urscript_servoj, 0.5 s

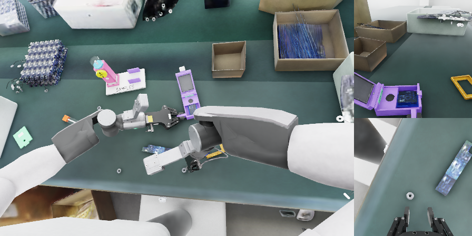R joints 91 54 -125 -122 28 28 38, 242 -103 55, -11 30 -95, 93 37 1, 32. L joints -31 31 69 -75 -33 -3 -28, 415 -67 16, 24 -88 -41, -97 -26 0, 10. Camera 152 -204 737, 33 19 -92, 6 -98 -18
servoj([1.5805, 0.9417, -2.1862, -2.1272, 0.4904, 0.4924, 0.6591]) # right
rq_move(138) # right
servoj([-0.5486, 0.5334, 1.2064, -1.3152, -0.5716, -0.0491, -0.4955]) # left
rq_move(219) # left

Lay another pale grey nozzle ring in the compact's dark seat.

servoj([1.5897, 0.9111, -2.1947, -2.1361, 0.4354, 0.4605, 0.7160]) # right
rq_move(140) # right
rq_move(255) # left
